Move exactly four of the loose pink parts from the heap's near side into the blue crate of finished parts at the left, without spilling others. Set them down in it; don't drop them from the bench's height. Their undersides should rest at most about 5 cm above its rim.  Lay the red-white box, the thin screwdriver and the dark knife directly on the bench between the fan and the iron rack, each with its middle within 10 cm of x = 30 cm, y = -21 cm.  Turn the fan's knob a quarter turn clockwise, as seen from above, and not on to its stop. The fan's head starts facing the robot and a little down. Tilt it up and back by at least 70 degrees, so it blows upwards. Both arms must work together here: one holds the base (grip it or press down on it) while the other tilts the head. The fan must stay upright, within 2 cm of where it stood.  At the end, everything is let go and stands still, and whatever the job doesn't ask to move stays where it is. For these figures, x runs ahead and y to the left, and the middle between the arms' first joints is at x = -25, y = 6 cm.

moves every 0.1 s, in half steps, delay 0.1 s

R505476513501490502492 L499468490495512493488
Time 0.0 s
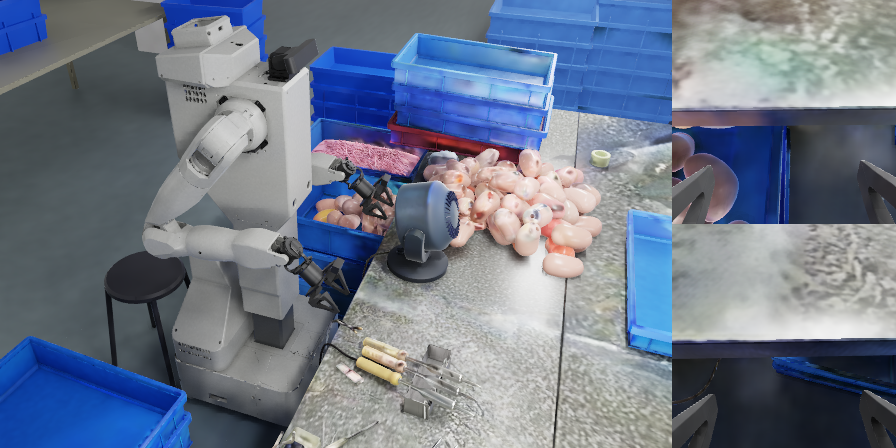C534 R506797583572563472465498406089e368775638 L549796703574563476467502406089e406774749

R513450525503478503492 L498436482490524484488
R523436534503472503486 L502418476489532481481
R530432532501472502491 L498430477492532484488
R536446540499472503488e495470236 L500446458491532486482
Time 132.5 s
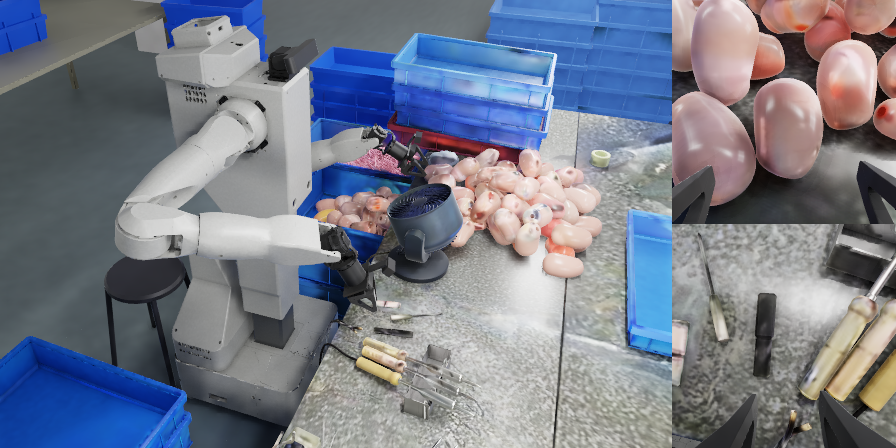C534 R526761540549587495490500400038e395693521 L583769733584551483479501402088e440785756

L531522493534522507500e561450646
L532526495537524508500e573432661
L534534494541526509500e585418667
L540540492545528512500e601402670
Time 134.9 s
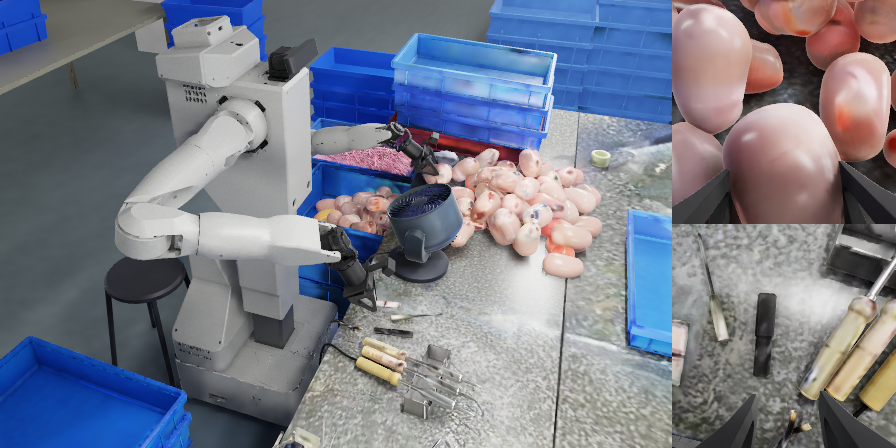C534 R526761540549587495490500400038e395693521 L594769730579560484480500402062e460775783

L501488497
L502488495
L501490497
L501494497
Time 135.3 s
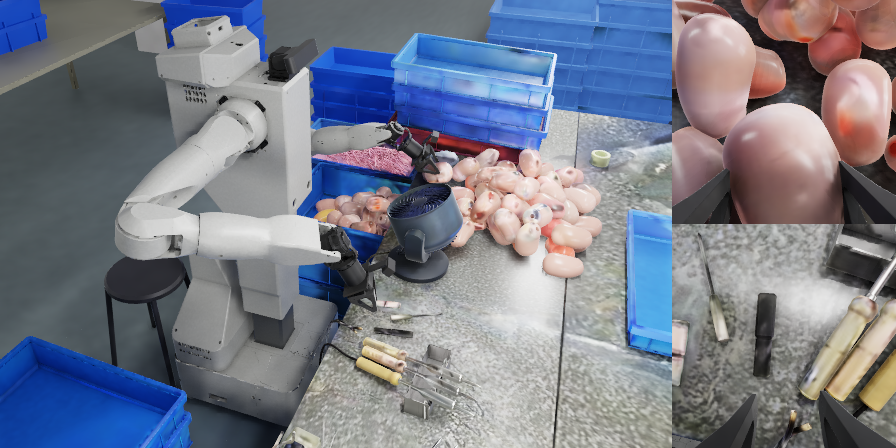C534 R526761540549587495490500400038e395693521 L594768730580559484480501402062e460775783

L501496497
hold
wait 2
L474488509
L447478519
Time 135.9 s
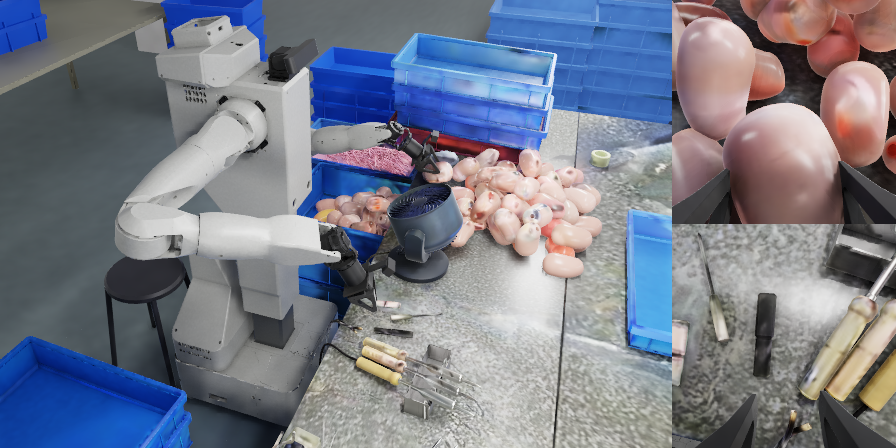C534 R526761540549587495490500400038e395693521 L594766730580558484480500402062e459774784

L440482522e449462552
L436512529500504506490e437436578
L436518540502510506490
L455506546505504502490e443428572
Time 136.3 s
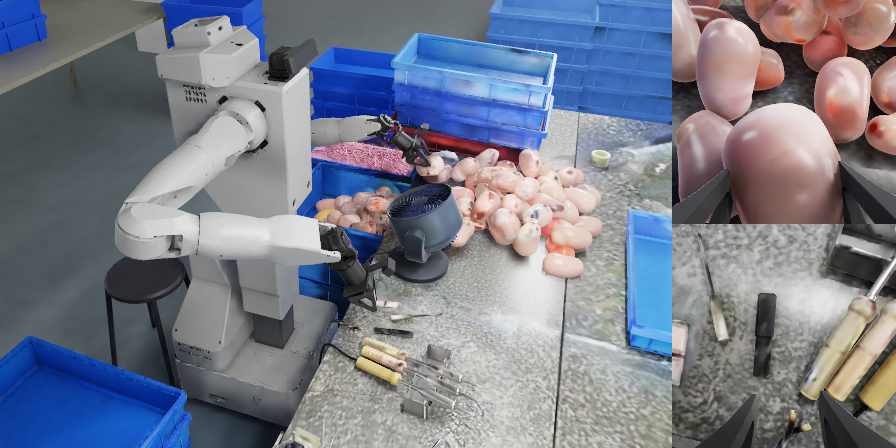C534 R526761540549587495490500400038e395693521 L585761734580556481478498403062e451768792

L452518549503506503490e436414576
L445526549501512504490
L445526566503510501490e408416550
L441530579503510501490e397424533
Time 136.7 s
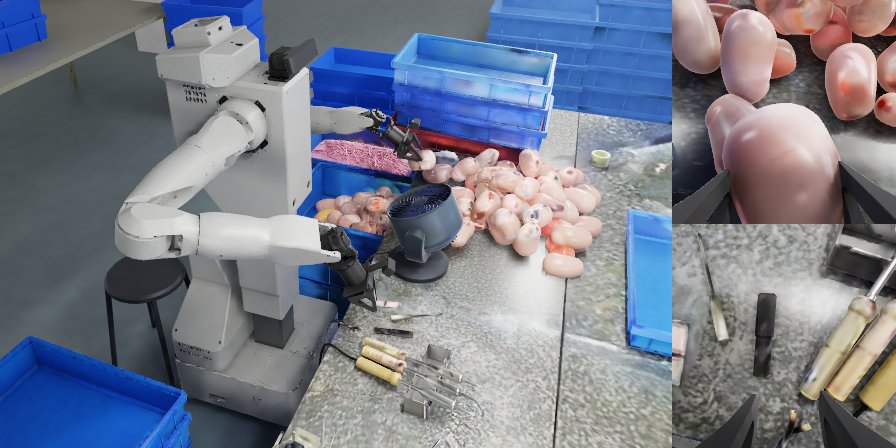C534 R526761540549587495490500400038e395693521 L579761742581555478474499404062e441756803

L437534578501512502490e391436516
L435534585501512502490e389450497
L434540589503508503490e392462483
L439544584502506506490
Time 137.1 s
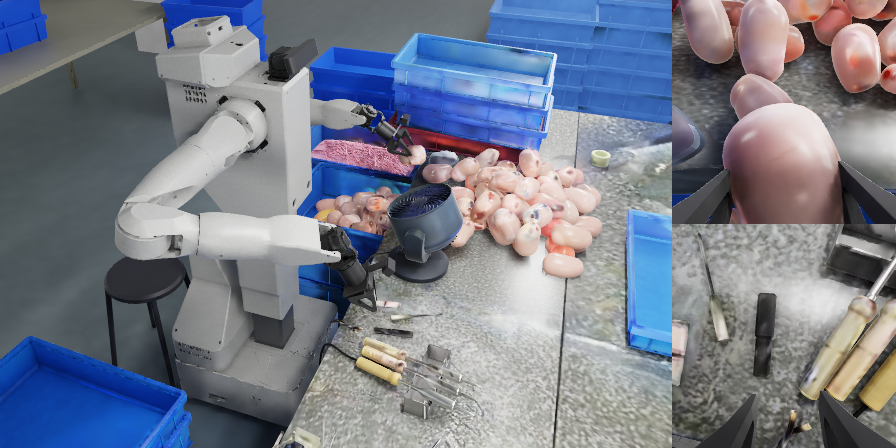C534 R526761540549587495490500400038e395693521 L571762754580553471465501406062e427746806

L448542569500506506490
L454540567502506506490e440496470
L458542566502504506490e451516458
L458546566501502508490
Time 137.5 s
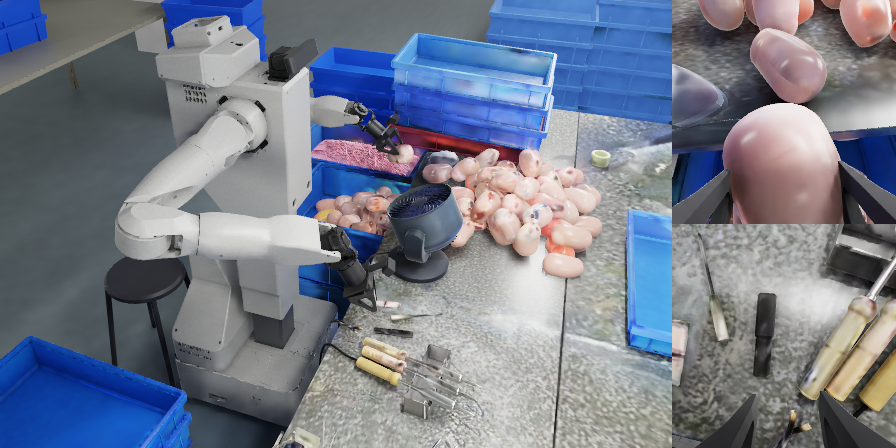C534 R526761540549587495490500400038e395693521 L561769767576556466458502409061e414742803

L467548561501502508490
L472546559505504507490e481510477
L471556555504504511490e485514476
L471562555502502512490
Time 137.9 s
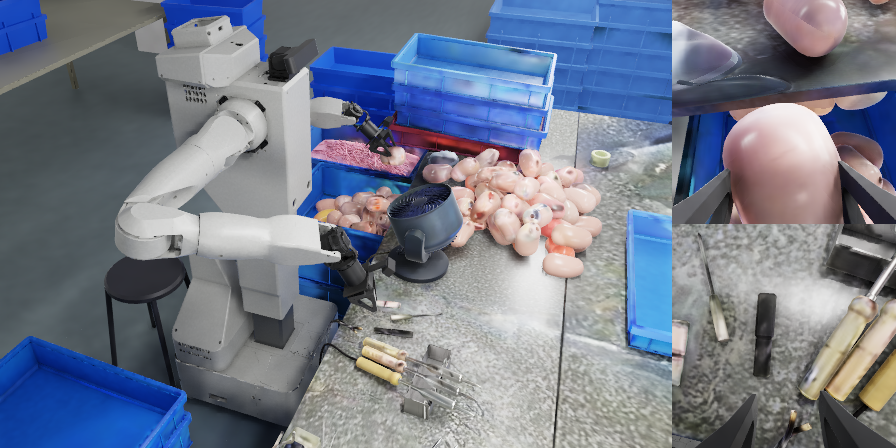C534 R526761540549587495490500400038e395693521 L555777777572560464454502411061e408744798

L480558550504502511490
L483558547506502511490e504518488
L481562541505504513490e506528481
L479564543505502513490
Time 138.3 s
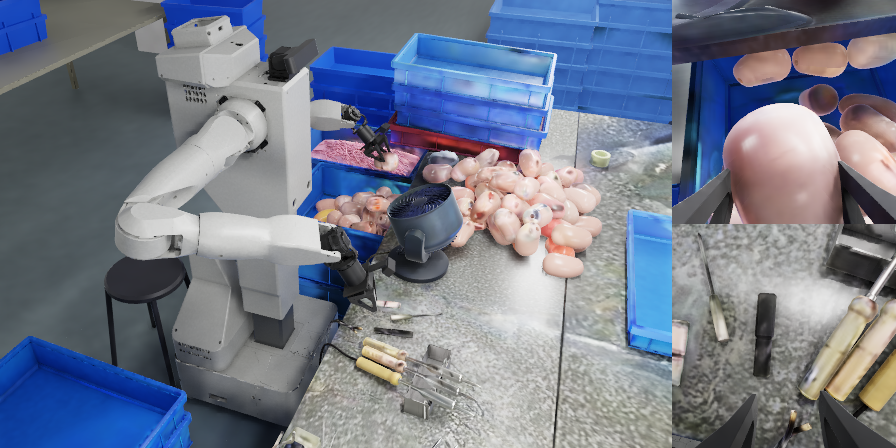C534 R526761540549587495490500400038e395693521 L551788787565567465451502413061e408744797

L485562541504500511490
L483562542505502513490e512524487
L481560541505504513490e514534480
L488560543504500511490
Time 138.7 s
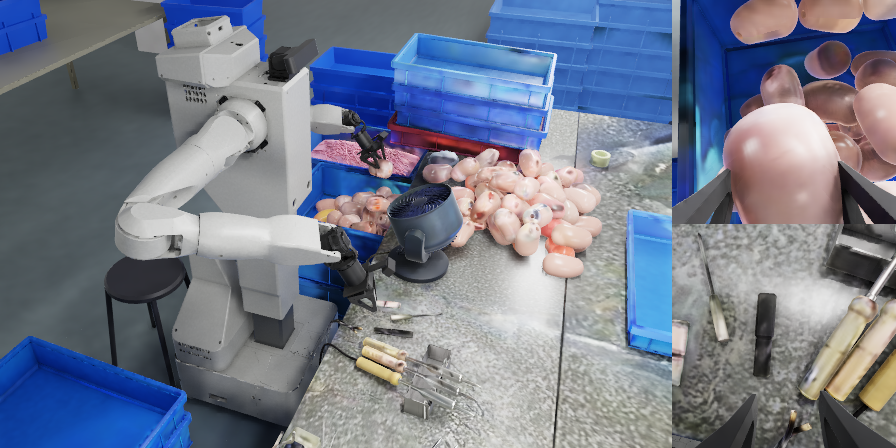C534 R526761540549587495490500400038e395693521 L547801795558574466448501414061e409747796

L488564532501500510490
L484570527504502511490e516532479
L489564517503502509490e517548464
L500552511501498504490
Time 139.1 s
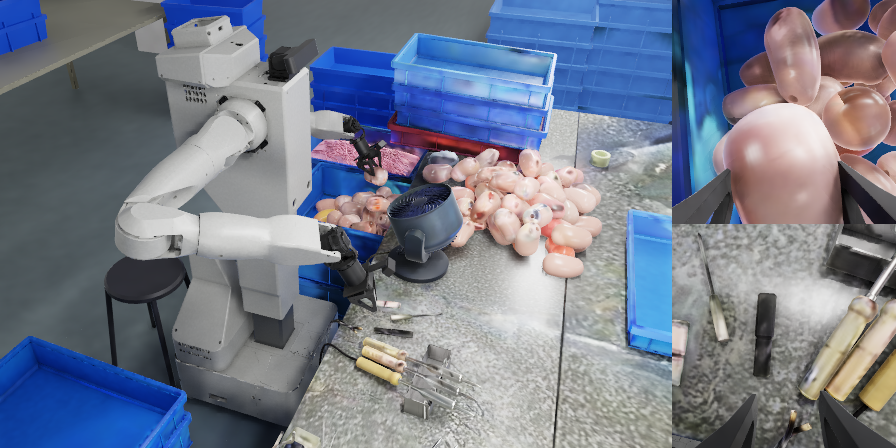C534 R526761540549587495490500400038e395693521 L544812801552579467446500416061e412751794

L496546499499496503490
L492530501e507534466
L497522503499498503490e509540461
L504518501
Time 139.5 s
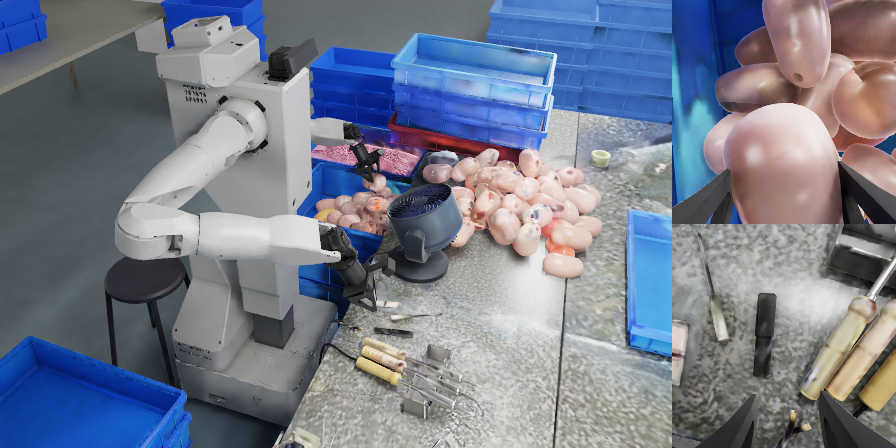C534 R526761540549587495490500400038e395693521 L543821804549581470446501416061e414757788

L498526494499498503490
L493526498e507524472
L498518501e509530467
L504514499
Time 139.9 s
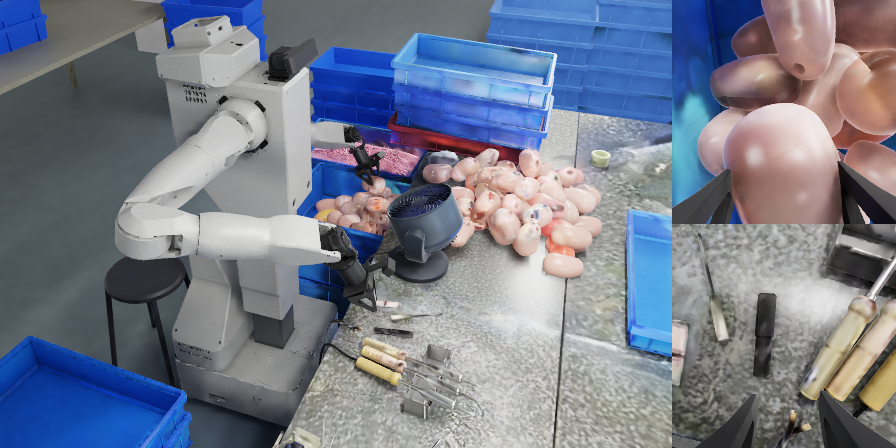C534 R526761540549587495490500400038e395693521 L542824804548582470446501416061e415762784

L499520492496496501490
L495522498
L497512499e506516481
L499506498e506516481
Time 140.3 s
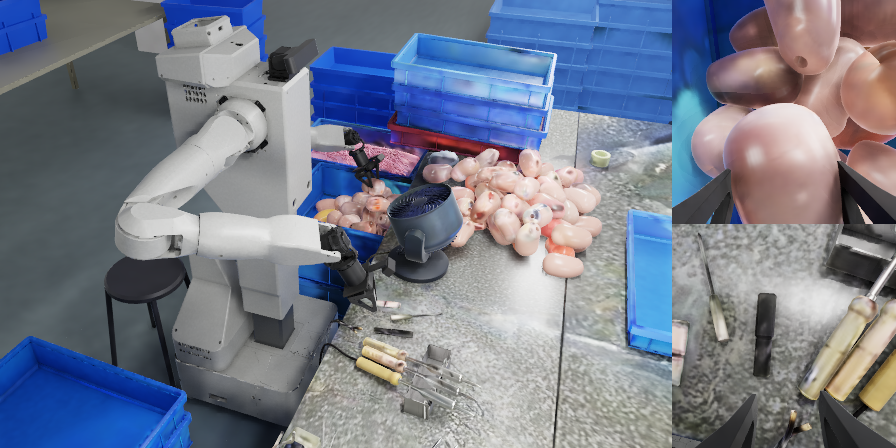C534 R526761540549587495490500400038e395693521 L542827804548583470447500415061e416765781

L505500496
L502502495
L501502496
L499504496
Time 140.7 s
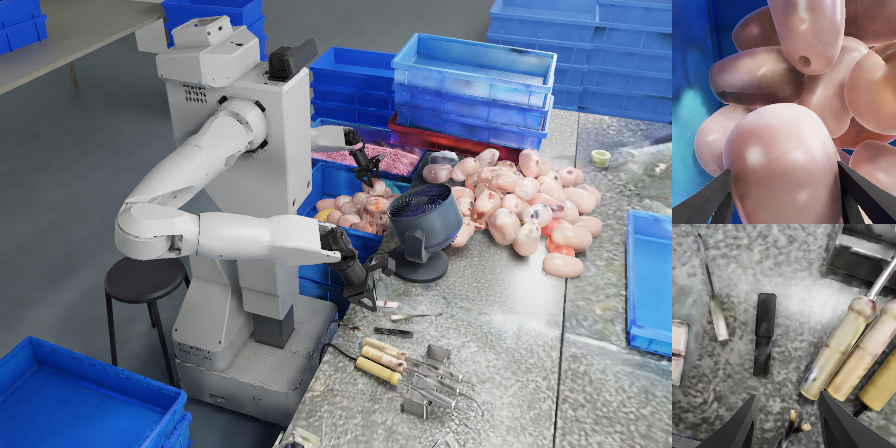C534 R526761540549587495490500400038e395693521 L542827804548583471447501415061e417766779

hold
hold
hold
hold
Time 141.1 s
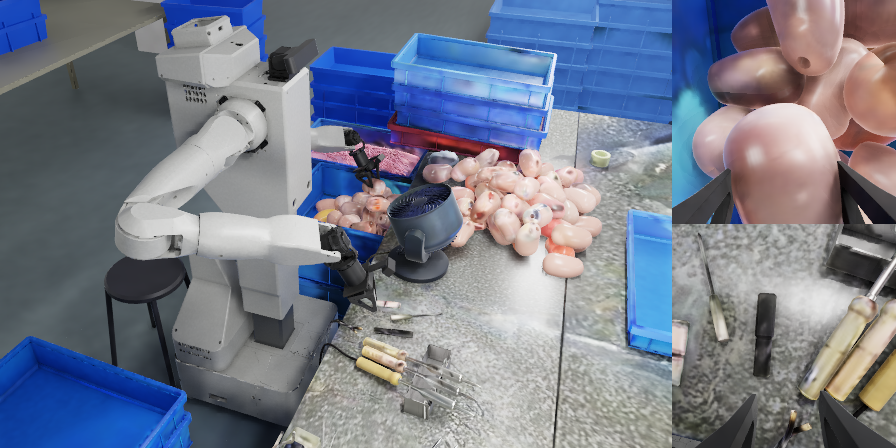C534 R526761540549587495490500400038e395693521 L542828804548582470447500415061e417766779

hold
L500506500
L500512500
L500512500
L500514500e508516482
L500516500e509518478
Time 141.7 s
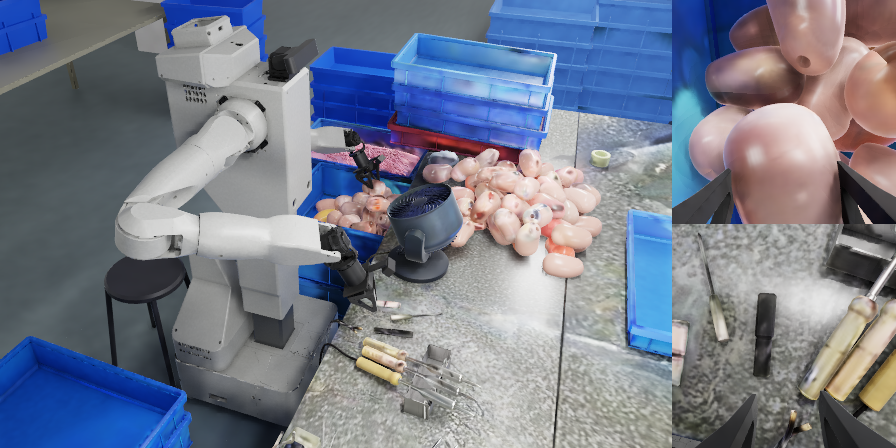C534 R526761540549587495490500400038e395693521 L542829803548582470447500415060e417767779

L502516499
L498520501
L494524502
L500500500500500500490
